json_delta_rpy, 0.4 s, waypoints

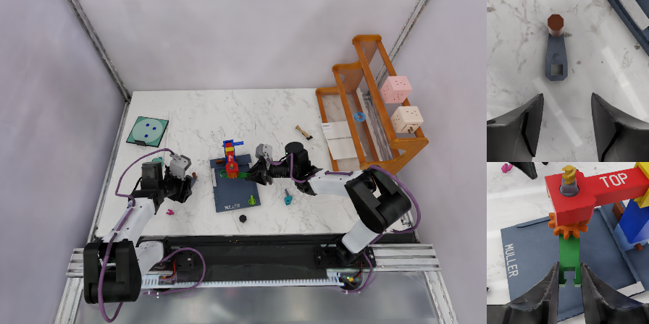R 268 14 108, 14 96 -24, 99 -14 -1, 20. L 245 253 44, 58 -40 -71, -51 -86 6, 46. Camera -167 28 953, 50 0 -87, -1 -100 -1

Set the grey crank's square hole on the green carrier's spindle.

{"right": {"position": {"x": 2.0, "y": 0.5, "z": 1.9}, "rotation": {"roll": 0.5, "pitch": -1.2, "yaw": -0.2}, "grip": 0.00}, "left": {"position": {"x": 7.1, "y": 6.8, "z": -0.5}, "rotation": {"roll": 3.2, "pitch": -2.0, "yaw": 0.7}}}
